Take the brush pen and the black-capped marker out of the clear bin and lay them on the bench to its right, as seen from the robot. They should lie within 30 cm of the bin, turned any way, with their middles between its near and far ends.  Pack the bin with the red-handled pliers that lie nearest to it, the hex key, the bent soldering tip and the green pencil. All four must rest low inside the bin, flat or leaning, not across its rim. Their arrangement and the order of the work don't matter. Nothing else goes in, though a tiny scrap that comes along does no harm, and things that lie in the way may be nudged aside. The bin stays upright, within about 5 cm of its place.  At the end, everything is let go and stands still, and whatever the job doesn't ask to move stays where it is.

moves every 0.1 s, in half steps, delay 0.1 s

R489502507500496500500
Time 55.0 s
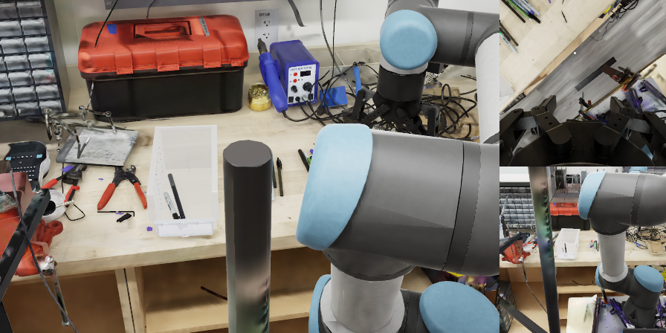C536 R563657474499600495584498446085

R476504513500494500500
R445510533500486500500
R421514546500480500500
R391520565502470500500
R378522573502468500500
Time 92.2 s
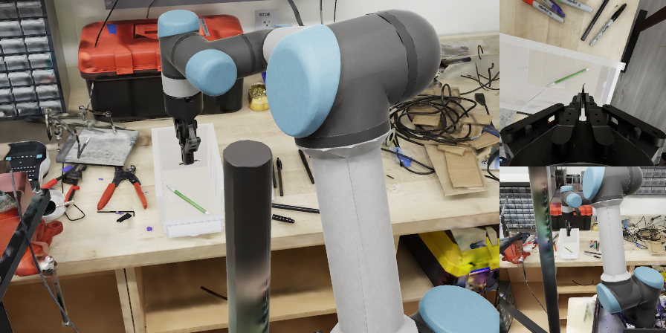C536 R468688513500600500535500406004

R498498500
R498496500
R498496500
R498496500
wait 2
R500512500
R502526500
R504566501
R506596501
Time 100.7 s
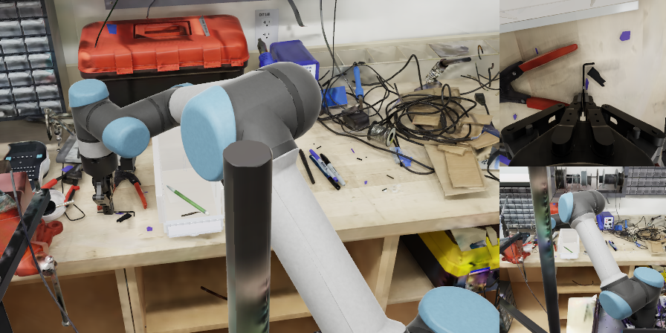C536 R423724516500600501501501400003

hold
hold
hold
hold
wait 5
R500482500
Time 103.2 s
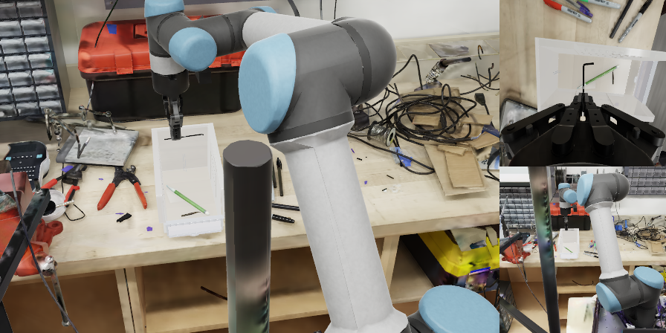C536 R462687536500600500525500403002

R501498504
R501498504
R501498504
R501498504
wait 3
R500512500
R500526500
R500566500
R500600498498502500498
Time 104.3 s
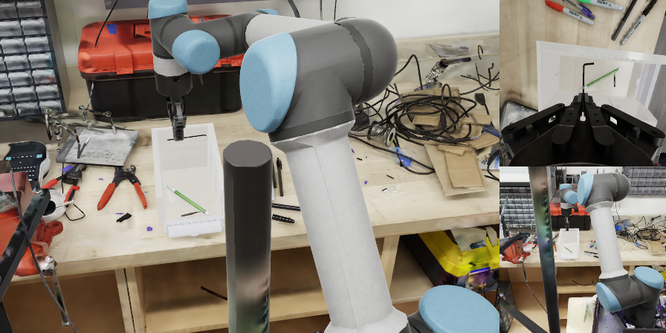C536 R462693537500600501525501403002

R500628498
R501634496
R500614498
R501594496
R501560496
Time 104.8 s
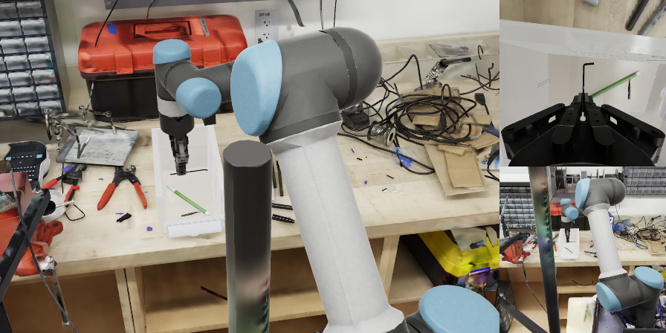C536 R462715537500600501524501403002

R503544494
R501522496498500500514
R501516496498500500511
R501510496498500500510
R501510496
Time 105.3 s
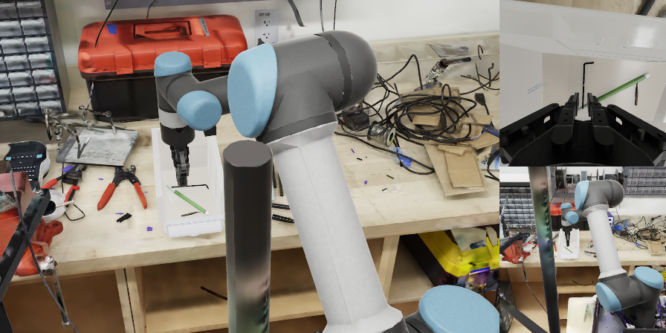C536 R462720537500600500524500403013

R501510496
R500508498
R500504498
hold
hold
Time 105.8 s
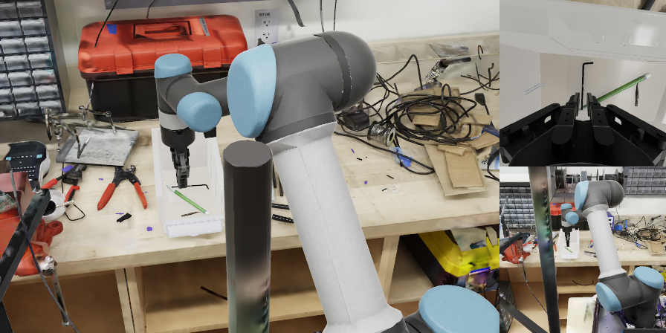C536 R462721536500600500524500403013

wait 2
R500486500
R500472500
R500432500
R500400502
R498368504
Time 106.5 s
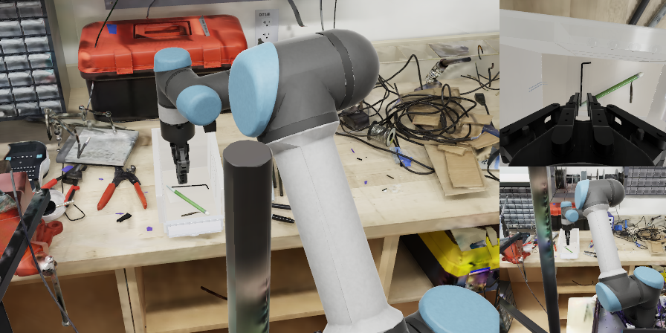C536 R463712536500600499524499403013

R496358503502498500500
R476376501502482500500
R456398498502468500500
R420440494502440502500
R396468491502424502500
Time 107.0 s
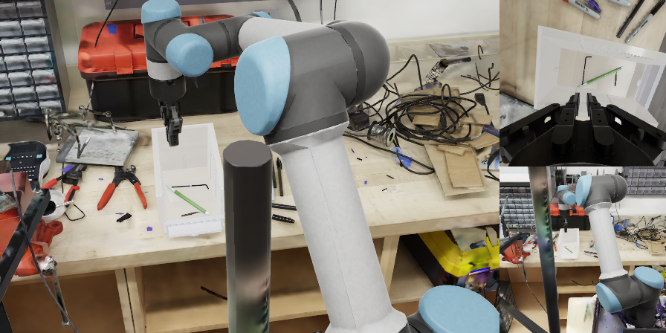C536 R456688536500600499541499409013

R377512488500408500519
R371534487500404500519
R381570487500410500517
R393592488502420500500
R419598489502440500500
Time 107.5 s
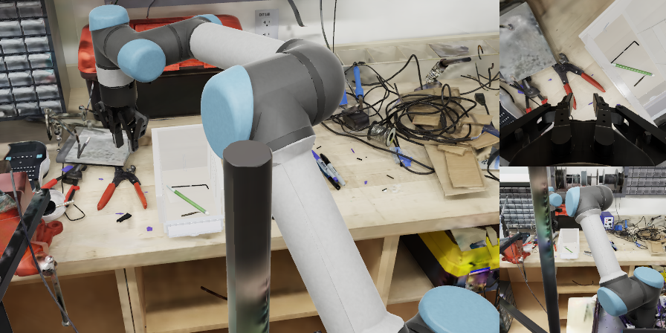C536 R427701533500600500593500463032

R436590494500454500500
R460562495500472500500
R472542498500482500500
R486514498502492500500
R492506499
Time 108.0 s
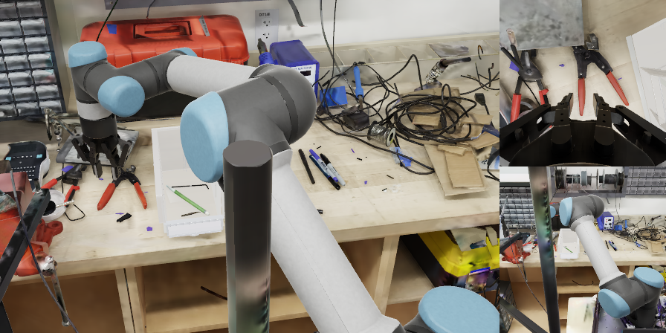C536 R420713533500600499598500480032

R494498499
R494496499
R496496499
hold
hold
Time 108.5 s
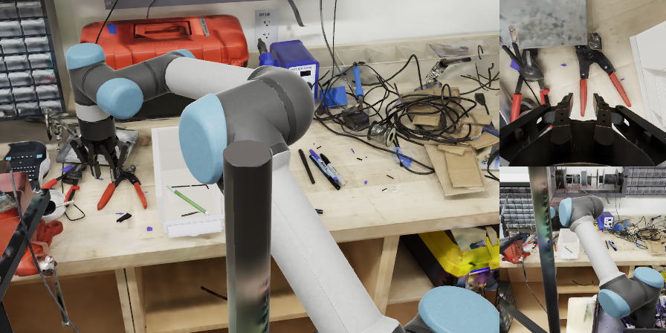C536 R420713532500600500598500481032

hold
R500508500
R500518498
R500538498500498500500
R500552498
R500550498
R500540498
R500526498
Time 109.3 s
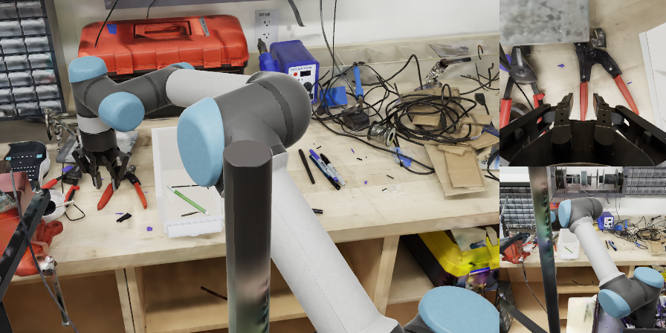C536 R419721532500600500598500481032

R502522498
R502514498
R502510498
R502508498
R500506500
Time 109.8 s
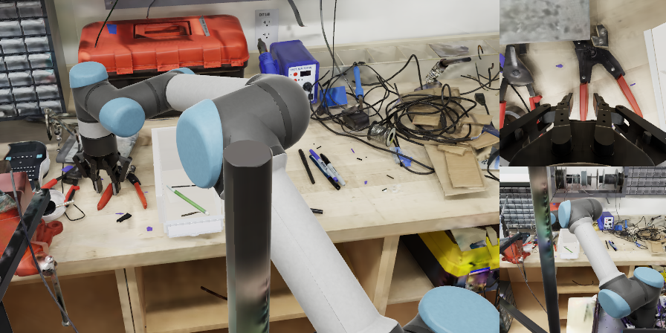C536 R419723532500600500598500481032

R500506500498500500467
R500504500500500500467
R500502500500500500471
R502500502500500500486
R502500500498500500486
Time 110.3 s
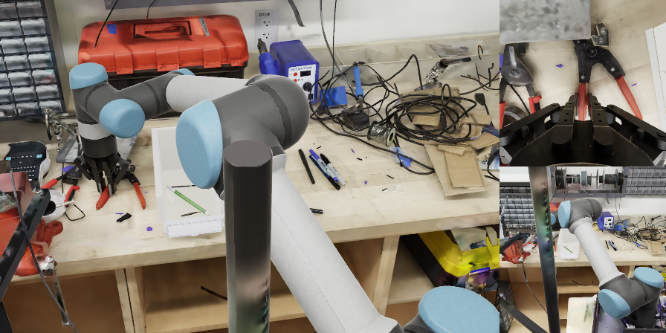C536 R419724532500600500598500482014

R502498500500500500486
hold
hold
hold
hold
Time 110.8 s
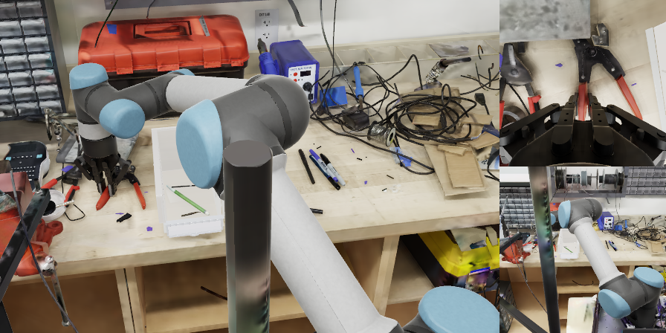C536 R419724532500600500598500482014

R501498492
R502496484
R503496474
R502494470
R500490468
R498484469
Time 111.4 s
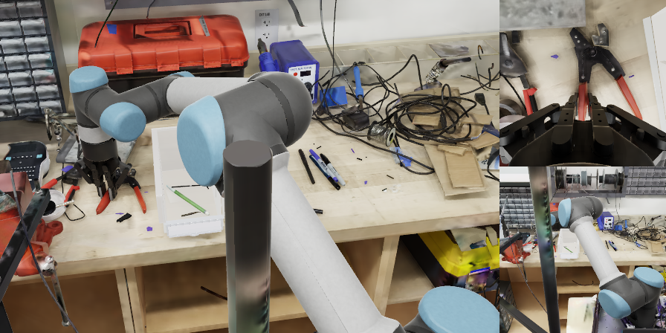C536 R420723526500600500598500482014

R498454482
R497426492
R498384500
R498360500
R500344502500500502490
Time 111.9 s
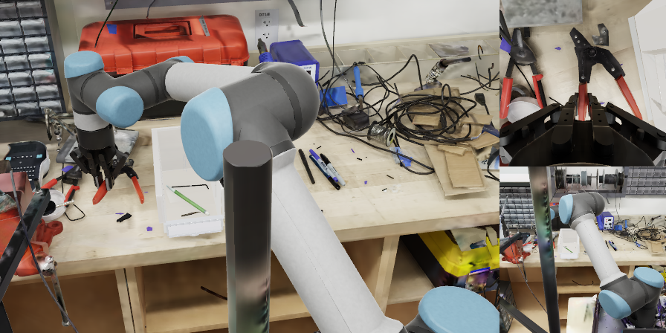C536 R421707525501600499598499482014

R504348501
R518372502495502507490
R532396502493506511490
R572428505483512520490
R606446506476516527490
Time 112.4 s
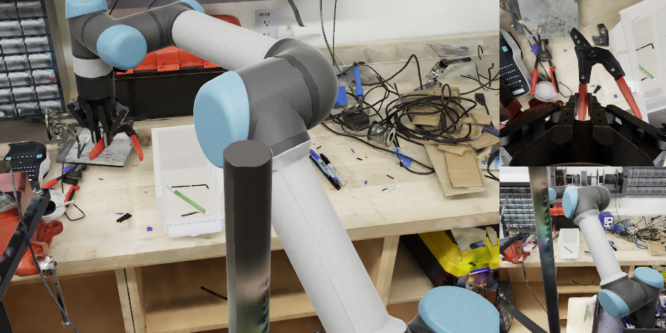C536 R426681525495600493598504478014

R636470508471516537490
R642480508471516541490
R628488506475514537490
R610488506478512531490
R572490503487508521490
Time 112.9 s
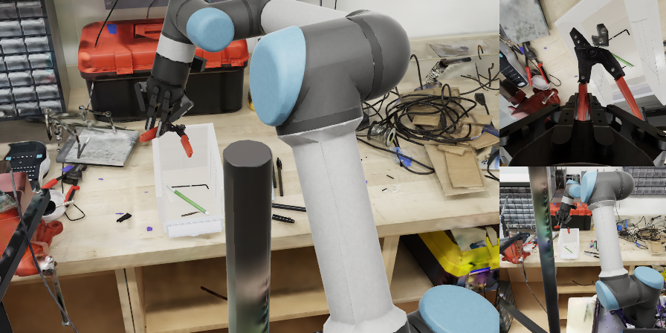C536 R458678526464589473589524463014

R550492504492504515490
R520494501497502506490
R510494501
R500494500
R500494500
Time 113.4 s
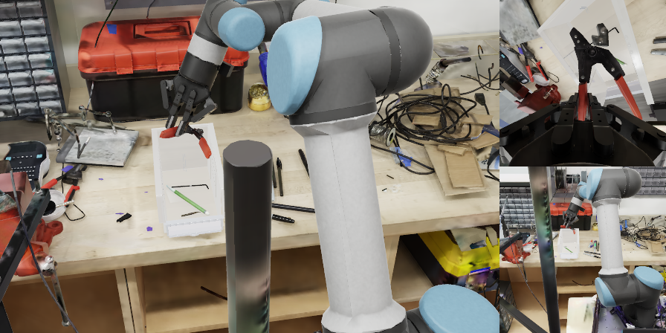C536 R462678526460587471588527461014

R500494500
R500494500
R500494502
hold
hold
hold
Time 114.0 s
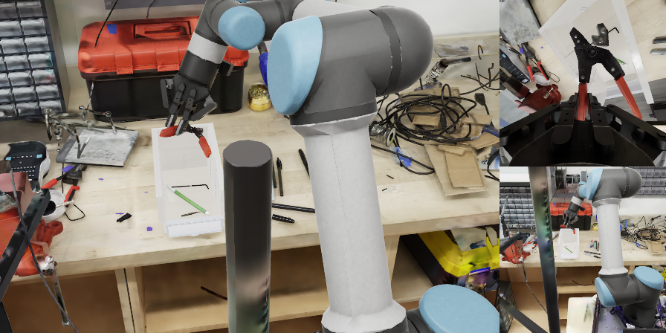C536 R462677526460587471588527461014

hold
R500514500
R500526500
R500558498500498500490
R498582498
R498594498498498498490
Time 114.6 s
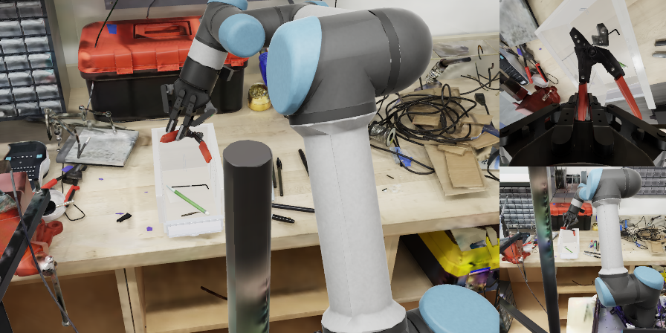C536 R462685526460587471588528462014

R498588498497498496490
R501580496497498490490
R501576496500498486490
R501568496502498482490
R499564496503498480490
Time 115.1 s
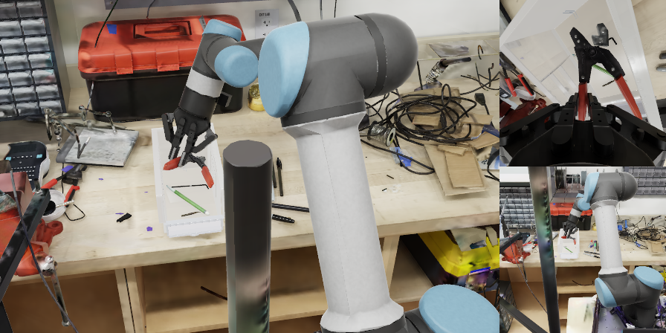C536 R462702526469591472591520463014

R499554494502498482490
R499544496504498486490
R498534498503498490490
R499534496501498490490
R499524496499498492490
